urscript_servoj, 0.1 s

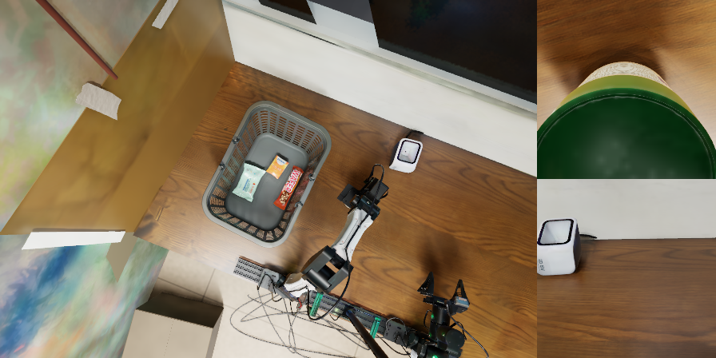R joints 1 2 1 -5 -6 3, 242 -222 189, 99 13 -10, 13 -99 -3, 97. L joints -18 112 82 -47 0 -1, 393 124 84, 21 -6 -98, -29 -96 0, 89. Camera 180 396 1390, 13 5 -99, 37 -93 0
servoj([0.0180, 0.0289, 0.0256, -0.0895, -0.0999, 0.0593]) # right
rq_move(0) # right
servoj([-0.3173, 1.9586, 1.4331, -0.8290, 0.0038, -0.0223]) # left
rq_move(20) # left

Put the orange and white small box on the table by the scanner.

servoj([-0.2988, 1.8675, 1.6068, -1.0202, 0.0035, -0.0035]) # left
rq_move(58) # left
